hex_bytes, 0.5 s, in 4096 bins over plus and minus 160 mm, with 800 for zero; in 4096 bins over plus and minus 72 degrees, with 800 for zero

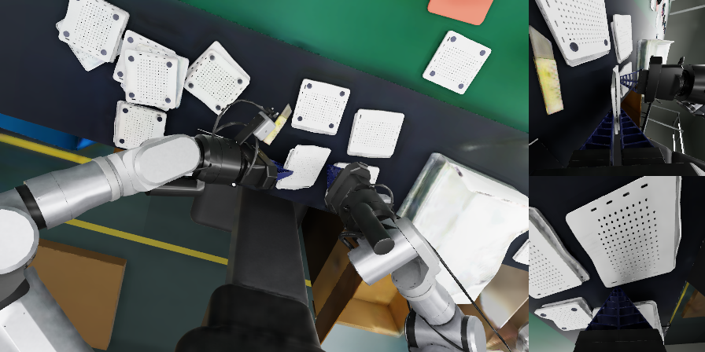R 160 754 -364, -12 99 6, -44 0 -90, 0. L 55 696 -343, 79 52 -32, 49 -85 -20, 11. Camera 767, 0 89 -46, 100 0 0

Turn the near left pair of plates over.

800800800800800800FFF7FC7F58707DA801802FFF
